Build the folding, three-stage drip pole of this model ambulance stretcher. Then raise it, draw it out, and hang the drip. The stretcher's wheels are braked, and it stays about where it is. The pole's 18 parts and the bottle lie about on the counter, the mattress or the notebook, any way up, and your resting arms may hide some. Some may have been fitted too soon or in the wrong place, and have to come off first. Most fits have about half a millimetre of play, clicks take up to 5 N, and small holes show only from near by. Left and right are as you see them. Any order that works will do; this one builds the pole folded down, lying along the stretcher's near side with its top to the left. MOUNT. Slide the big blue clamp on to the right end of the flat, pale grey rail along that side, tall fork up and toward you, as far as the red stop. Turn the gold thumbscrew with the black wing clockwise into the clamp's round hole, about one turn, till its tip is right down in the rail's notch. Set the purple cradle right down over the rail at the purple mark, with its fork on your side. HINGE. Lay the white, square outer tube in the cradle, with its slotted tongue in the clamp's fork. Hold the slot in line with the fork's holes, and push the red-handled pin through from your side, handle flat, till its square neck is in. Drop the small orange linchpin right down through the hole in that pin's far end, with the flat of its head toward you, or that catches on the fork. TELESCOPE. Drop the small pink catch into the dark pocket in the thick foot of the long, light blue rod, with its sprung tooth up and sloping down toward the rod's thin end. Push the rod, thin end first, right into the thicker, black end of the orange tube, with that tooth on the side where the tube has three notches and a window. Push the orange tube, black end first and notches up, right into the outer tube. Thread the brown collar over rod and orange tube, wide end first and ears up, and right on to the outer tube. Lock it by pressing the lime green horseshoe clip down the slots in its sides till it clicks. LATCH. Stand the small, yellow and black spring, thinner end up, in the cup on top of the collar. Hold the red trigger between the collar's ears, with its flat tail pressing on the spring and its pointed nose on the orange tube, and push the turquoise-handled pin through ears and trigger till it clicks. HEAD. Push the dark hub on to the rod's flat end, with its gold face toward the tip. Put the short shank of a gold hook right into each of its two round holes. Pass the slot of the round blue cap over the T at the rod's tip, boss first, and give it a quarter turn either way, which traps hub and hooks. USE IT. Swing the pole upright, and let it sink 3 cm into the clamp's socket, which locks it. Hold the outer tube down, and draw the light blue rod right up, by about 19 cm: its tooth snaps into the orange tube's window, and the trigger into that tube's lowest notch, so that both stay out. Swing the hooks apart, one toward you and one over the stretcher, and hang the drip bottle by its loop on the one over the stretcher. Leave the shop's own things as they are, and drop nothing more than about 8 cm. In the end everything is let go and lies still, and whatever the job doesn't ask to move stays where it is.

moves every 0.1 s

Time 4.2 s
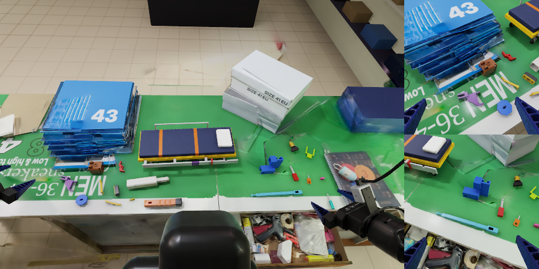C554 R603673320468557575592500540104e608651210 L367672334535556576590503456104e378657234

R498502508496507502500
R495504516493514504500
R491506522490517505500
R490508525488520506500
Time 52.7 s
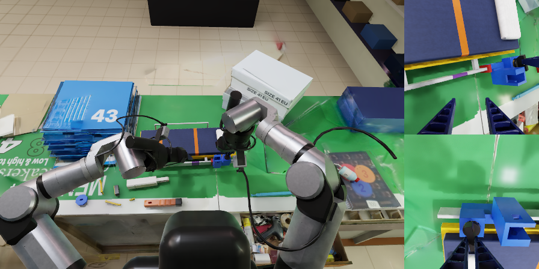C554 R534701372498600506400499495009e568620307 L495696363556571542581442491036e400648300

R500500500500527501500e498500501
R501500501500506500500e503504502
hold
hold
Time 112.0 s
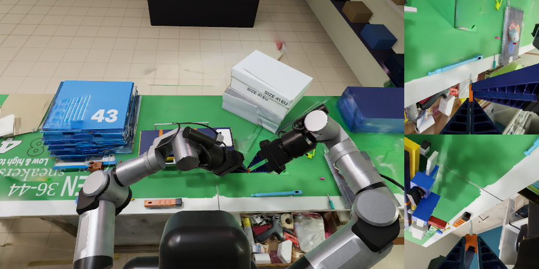C554 R551692350441580495548530418016e605635294 L549690349576563513563422508004e438667318

R500500500500500500509
R500500500500500500506
hold
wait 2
R504495500
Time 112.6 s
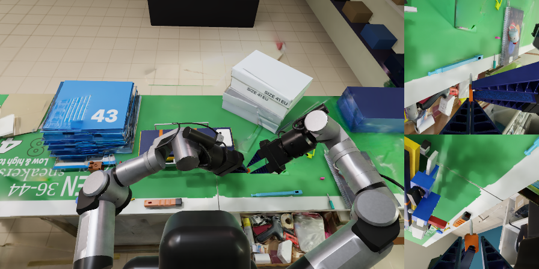C554 R551691350441580495548530418024e605635294 L549690349576563513563422508004e438667318

R507490501
R509488502
R509488502
R508488502
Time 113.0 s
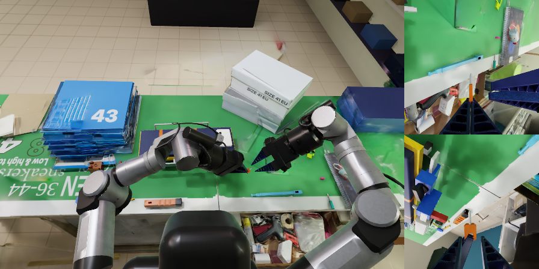C554 R555687350441580495548530418024e605634294 L549690349576563513563422508004e438667318

R504493501
R501498501
hold
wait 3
L495496504494493501498
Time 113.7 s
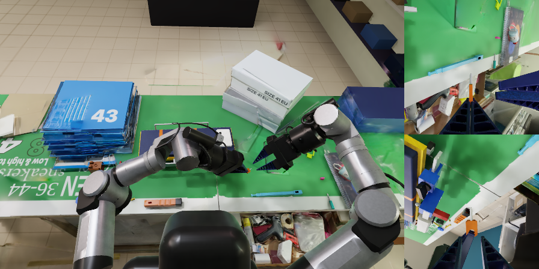C554 R555685351441580495548530418024e605634294 L548690349576563513563423511004e438667318

L490491509488487502498
L484487514483481503498
L481486518480476504498
R497502501507495494500 L479487519479474504498
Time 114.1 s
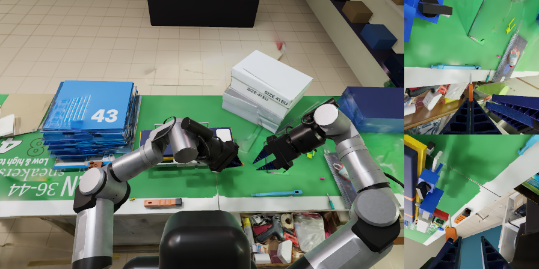C554 R555686351442581496550531419024e605634293 L542685354569571517557433548004e438660318

R493504503513491488500 L479489518479474504498
R488503503519487484500 L479493518479475504498
R488504504522485482500 L480495518478475504498
R486503503523483481500 L480498518478474504498
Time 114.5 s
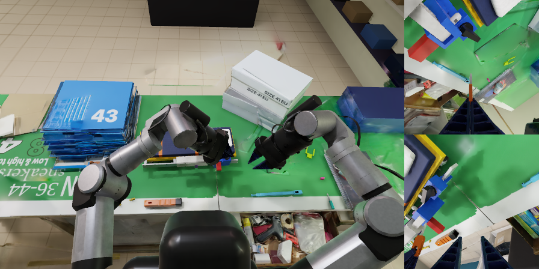C554 R552688353463592511571536440024e605629290 L534683361558580516534458584004e441653318

R486503503523484481500 L480500518478474504498
R485503502523484481500 L480503517479475504498
R486504502523484481500 L481504517479476504498
R486504502521484482500 L484505513483480503498
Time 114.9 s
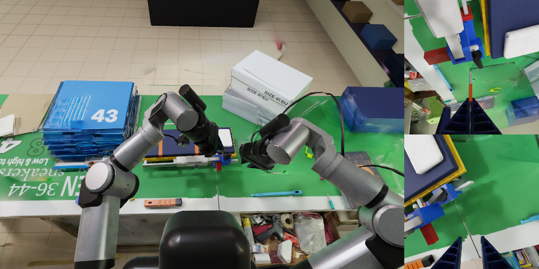C554 R548690355482592534589530465024e604625287 L527684367550586510507484598004e447648317

R488504502519486483500 L487505511486483502498
R490504501514489487500 L492510507492491502498
R492504499510492491500 L496513504496496501498
R497502500505496496500 L498509501
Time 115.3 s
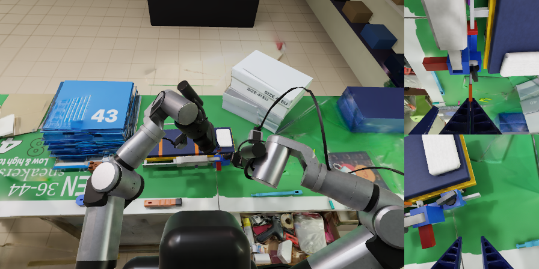C554 R544691357492585552597518485024e603623286 L524687369547588506492497600004e451648317

R498501498 L498504501
R500500500
hold
L500503501500500504498
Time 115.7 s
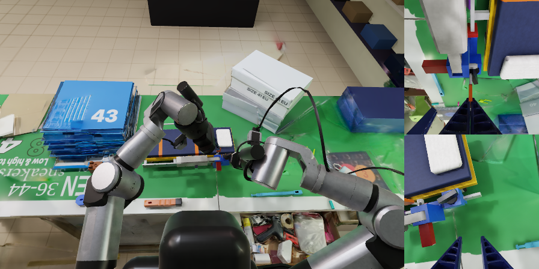C554 R543691356492585552598517487024e603623286 L523688370546589506492498600004e452648317

L500505502500500507498
L501502501500500505498
L499500502
L498500501
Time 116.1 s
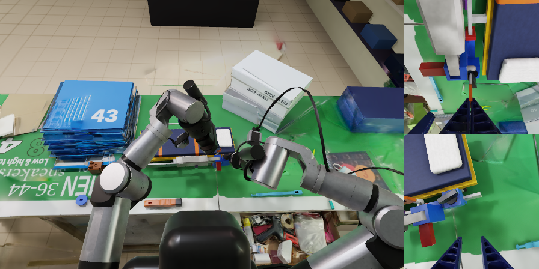C554 R543691356492585552598517487024e603623286 L524689370541591506492497600004e457646316

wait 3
L499501500499500499498
hold
hold
L499502500
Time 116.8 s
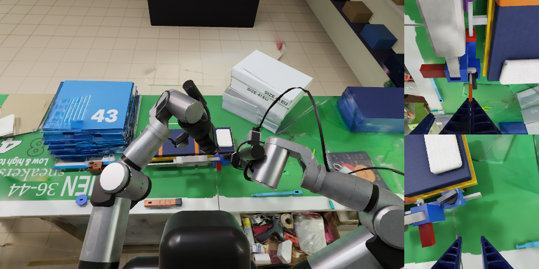C554 R543691356492585552598517487024e603623286 L523689370541591505492498600004e457646316

L500504500
L501505500
L501504500
L500505500
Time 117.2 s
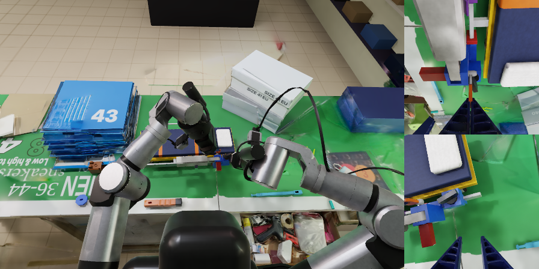C554 R543691356492585552598517487024e603623286 L523691370542591505492498600004e456647316

L500503500
hold
hold
hold
L500503501
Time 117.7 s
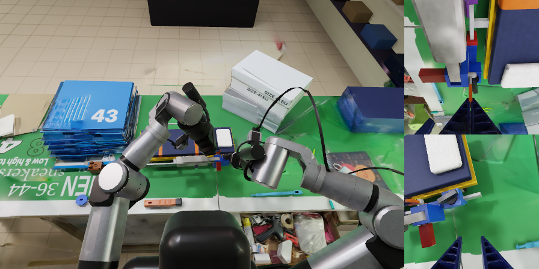C554 R543691356492585552598517487024e603623286 L523691370542591505492498600004e455648316

L500505501
L499505500
L499505500
L500506500
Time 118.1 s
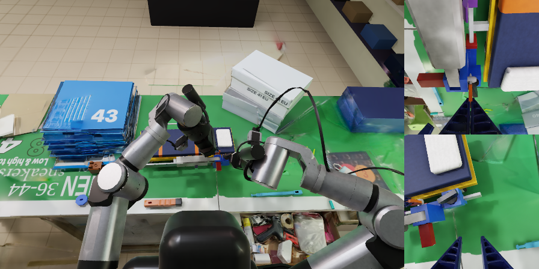C554 R543691356492585552598517487024e603623286 L523693370542591505492498600004e454649317

L500504500
hold
hold
L500501500500500500514
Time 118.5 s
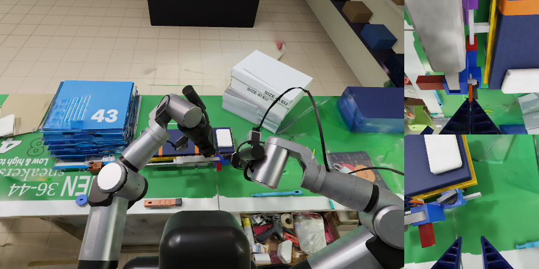C554 R543691356492585552598517487024e603623286 L523694370542591505492498600004e454650317

L500501500500500500506
hold
hold
hold
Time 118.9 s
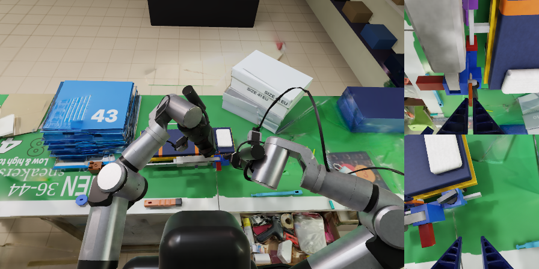C554 R543691356492585552598517487024e603624286 L523694370542591505492498600007e454649317

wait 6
R514505500500500499500 L496490500
R528509500 L491481499
R547516499500501497500 L491478499
R558519499500500497500 L493481499
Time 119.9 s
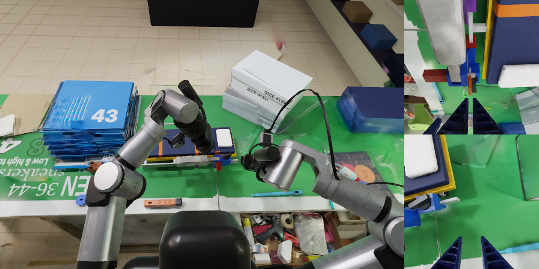C554 R557694357494584553598514488024e610628280 L520688370541591505492498600007e453647316

R563522499500500497500 L497489499
R564521500500501497500 L499495500
R563521499500501497500
R564521500500502497500
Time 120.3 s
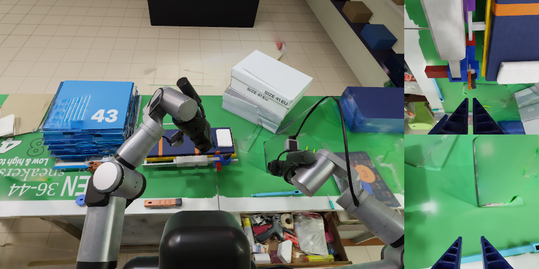C554 R580702357497584554599510489024e618637268 L519686370542591506492498600007e453645316

R564521499499502497504
R565521500499501497500
R565521500500501497505
R565521499500502498500
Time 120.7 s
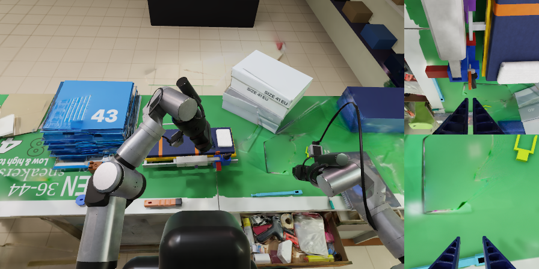C554 R609711358502584554599505489028e622642260 L519686370542591505492498600007e453645316

R564520499500502498500
R563519499500502497500
R554517499500502497500
R546515499
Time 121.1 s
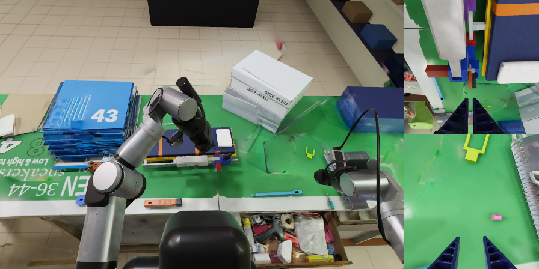C554 R632718358505584555599502488029e622643258 L519686370542591505492498600007e453645316

R532510500499500498500
R525508499
R511504500
R505502499
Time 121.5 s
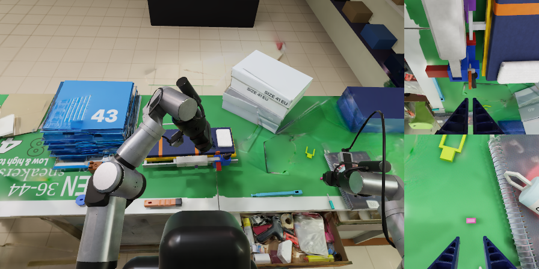C554 R640720358506584554599500488029e622643260 L519686370542591505492498600007e453645316

hold
hold
R500504502
R500507504500501500500
R500508504
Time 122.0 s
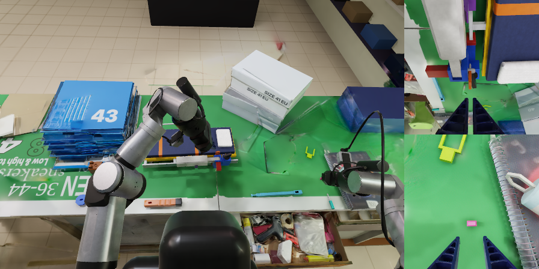C554 R640722359507584554599500488029e621643262 L519686370542591505492498600007e453645316

R500508503
R501507503
R501506503499501500500
R501505502
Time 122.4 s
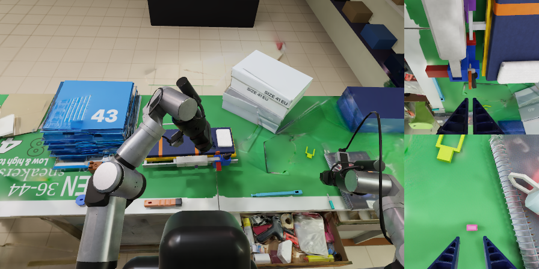C554 R640724360507584554599500487029e621642264 L519686370542591505492498600007e453645316

R500505502
R501504502
R500504502
R501504502
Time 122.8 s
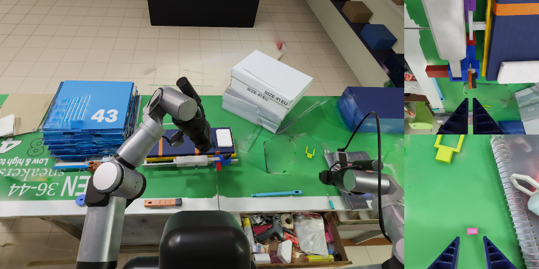C554 R640726361507584554599500486029e620642266 L519686370542591505492498600007e453645316

R501505502
R501504502
R501504502
R501504502
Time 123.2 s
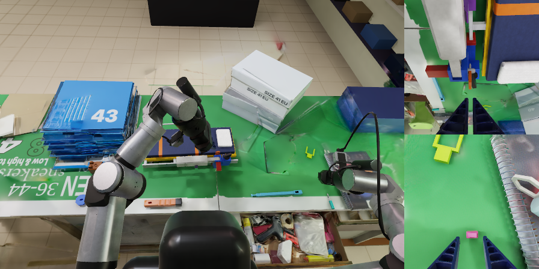C554 R641727362507584553599500486029e620641268 L519686370542591505492498600007e453645316

R501504502
R500505502
R500504502
R500502501500501499471
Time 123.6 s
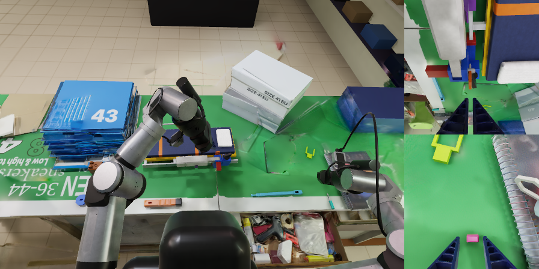C554 R641729363508584553599500486023e620641270 L519686370542591505492498600007e453645316

R501501500500501499471
R499501500500500500484
R499500500500500500489
R500500500500500500489
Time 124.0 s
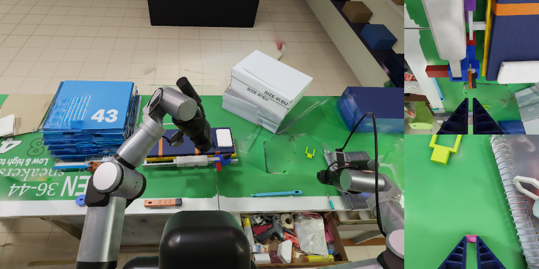C554 R641729363508584554599500486013e620641269 L519686370542591505492498600007e453645316

R500500500500500500489
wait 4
R500490500
R500480499
R494475500501498500490
R489478498501497500490
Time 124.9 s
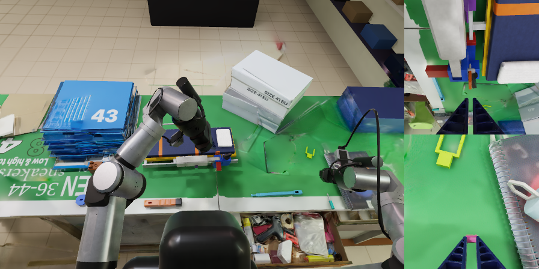C554 R640722362508584553599499487013e620642265 L519686370542591505492498600007e453645316

R474479490501495501490
R462479483500493500490
R451485480500491500490
R446490478501491500490
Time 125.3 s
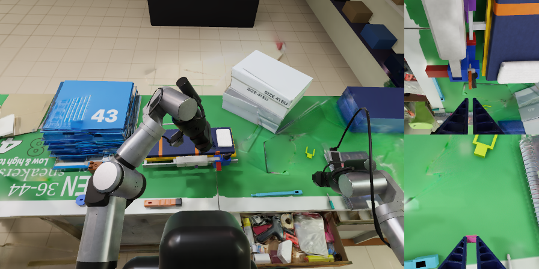C554 R628716355504585553600499494013e622644257 L519686370542591505492498600007e453645316

R451500478501492500490
R457505482501492500490
R469510486500493500490
R478512490500494500490
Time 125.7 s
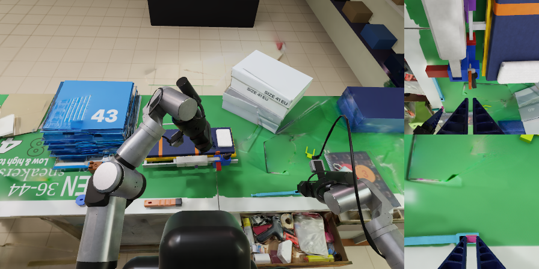C554 R610719347498584554600499505013e623647249 L519686370542591505492498600007e453645316

R489515494
R496517497
R499510499
R499503499
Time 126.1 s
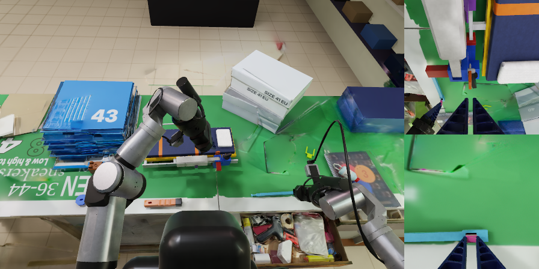C554 R608723346497584553600499507013e623647249 L519686370542591505492498600007e453645316

hold
hold
R499502501499500500490
R499504501
R500503501498500500490
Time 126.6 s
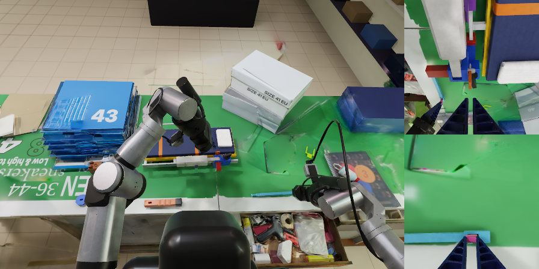C554 R608724346497585553600499507013e623647250 L519686370542591505492498600007e453645316

hold
hold
R501502500
R500504500
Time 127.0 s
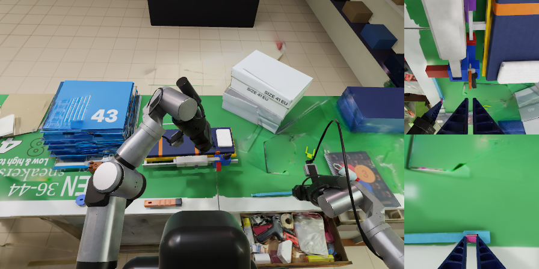C554 R608725346497585552600499507013e623646251 L519686370542591505492498600007e453645316

R500505500
R500503500
R500503500
R500503500
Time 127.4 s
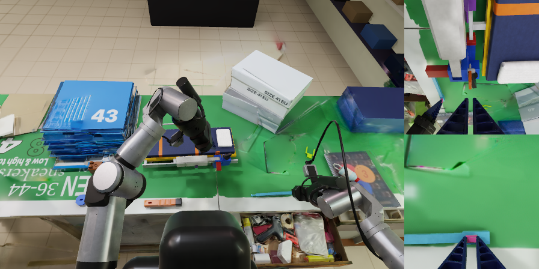C554 R608726346497585552600499507013e623646251 L519686370542591505492498600007e453645316

R500502500
hold
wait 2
R500501500500500500514
R500501500500500500506
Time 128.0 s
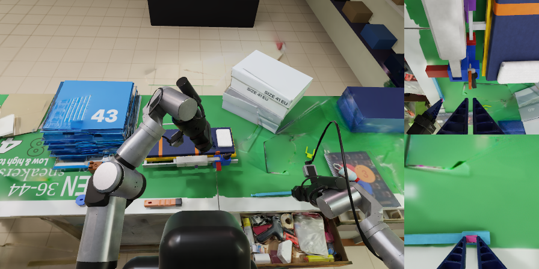C554 R608727346497586552600499507018e623646251 L519686370542591505492498600007e453645316

hold
hold
hold
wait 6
R501491494 L493502491
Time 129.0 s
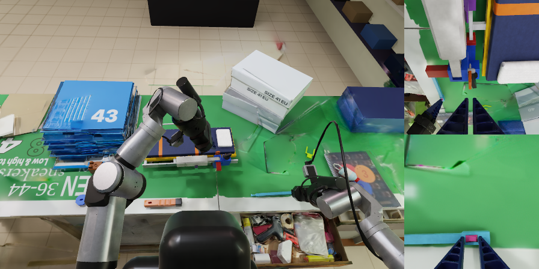C554 R608726346497586551600499507019e623646250 L519686369542591505491498600007e451646316

R501482489 L486504482
R500479490 L478507473
R499481492 L475509467500502499500
R499489496 L467512461
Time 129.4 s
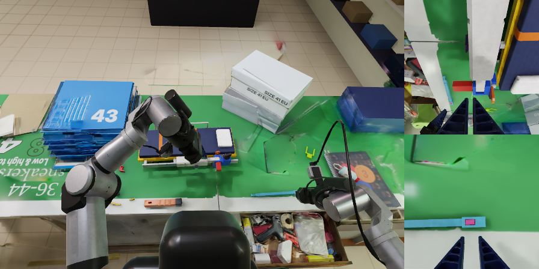C554 R609720342497586551600499507019e623648245 L509689358543590505491499600007e431651316

R499495500 L462515458
L457518457501502499511
L454521458500502499511
L451525462500501499515
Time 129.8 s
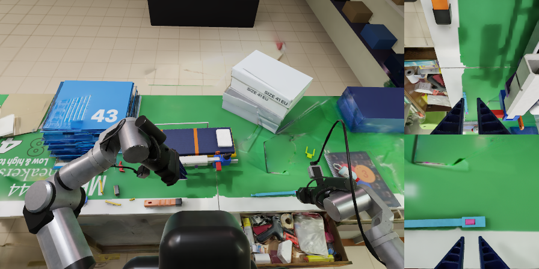C554 R609719342497586551600499507019e623648245 L494694344544590505492499600017e409657308

L450526466500501499509
L448530472500501499513
L447532477499501499509
L448534484499500499510
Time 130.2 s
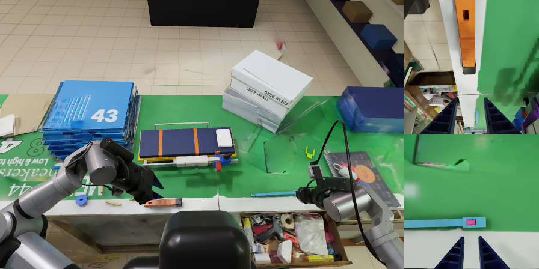C554 R608719342497586552600499507019e623648245 L470707332546589504495498600034e388660288

L450534490499500499506
L457530495
L463526500
L474519502e494505486
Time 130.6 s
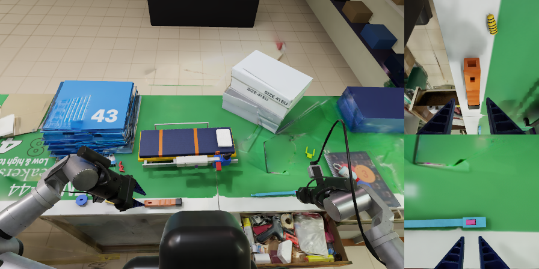C554 R608719342497586552600499507019e623648245 L454718330547588503495499600038e381659275

L481515502e496506491
L491507501
L496503501
hold
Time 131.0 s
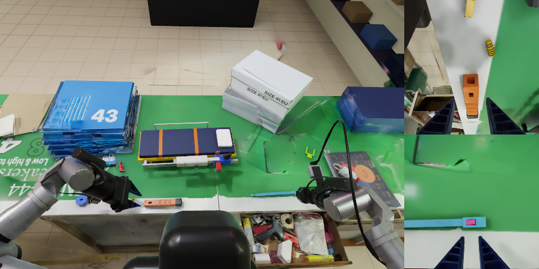C554 R608719342497586552600499507019e623648245 L450721330547588503495499600038e380661273

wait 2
L503507500
L506512500
L508514498
L507512498499500500500
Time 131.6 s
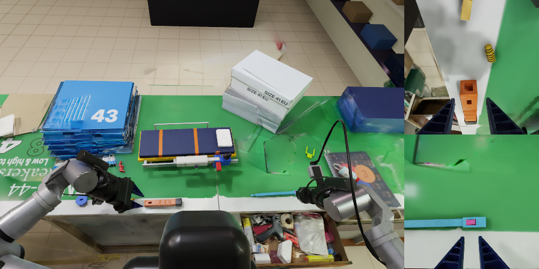C554 R608719342497586552600499507019e623648245 L452725331546588504494499600038e381663274

L505507498
L504506499
L504506500
L504506499
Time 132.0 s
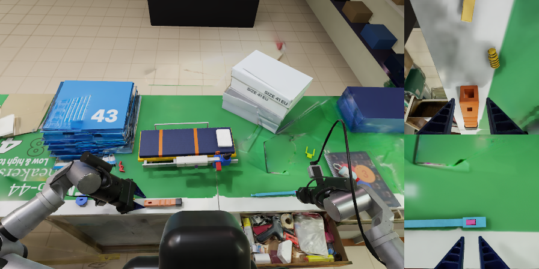C554 R608719342497586552600499507019e623648245 L453728331546589503494499600038e381665275

L504505499
L504505499
L504506499
L503504499
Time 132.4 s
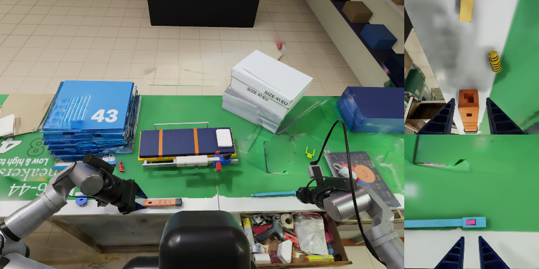C554 R608719342497586552600499507019e623648245 L454729331546589503494499600038e381666276

L502502498499500500462
L501501499500500500462
L500501499500500500476
L500501499500500500479
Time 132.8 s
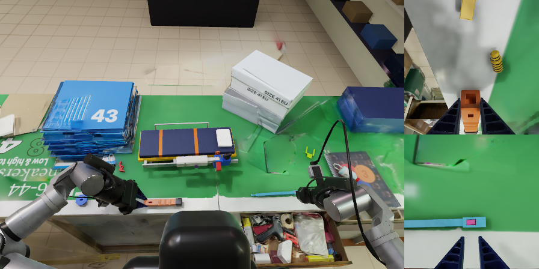C554 R608719342497586552600499507019e623648245 L455730331547588503494500600023e381666276

L500501499500500500479
L500500499500500500478
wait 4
R502499496511501498500 L500488500
R503497493521502496500 L500476500
R501500489528498496500 L502460507503498501490
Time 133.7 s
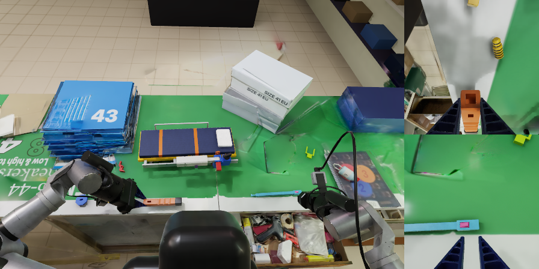C554 R610717341501572569600493505019e620655231 L455724330546589503493500600023e381663276

R499501492532494495500 L503452510505496503490
R500504491528493496500 L504444514508495504490
R498504494525491496500 L504440515508493505490
R503503496521491496500 L504442516509493505490
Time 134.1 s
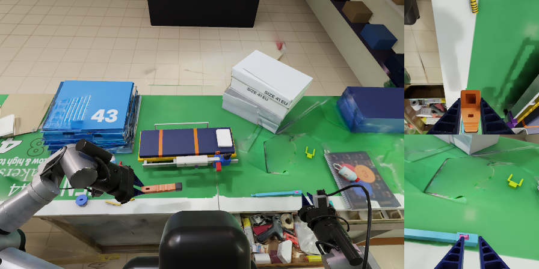C554 R610716340496540591598482512019e611666212 L455705334540591513485493599023e382656278

R505506495516491497500 L505446516510493505490
R504506496514488495500 L505456515508493504490
R504508496513485493500 L505462514507494503490e511493517
R505508496512479491505 L503474511506496503490
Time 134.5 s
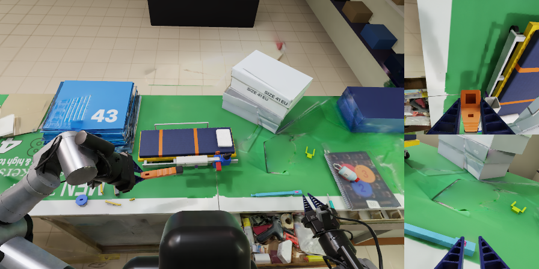C554 R610716339480517596593472524019e616657220 L457687340532591526476481595023e386651283

R505506497511474489505 L503479508505497502490
R506506497506470485505 L502489504503498501490
R506506498502469483500 L501496502
R506504500497470481500
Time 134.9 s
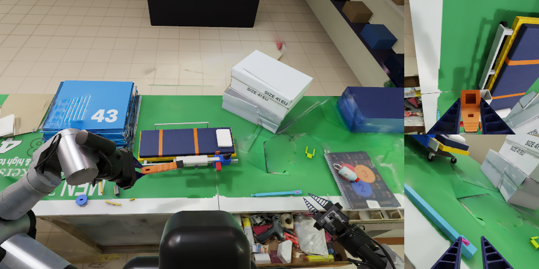C554 R610717338440517578564450559024e623654244 L457683342529590531474476594023e388649285

R506504501493472480500
R505502503489474478505
R506502503486476476505
R505500506483481475500 Le500493497
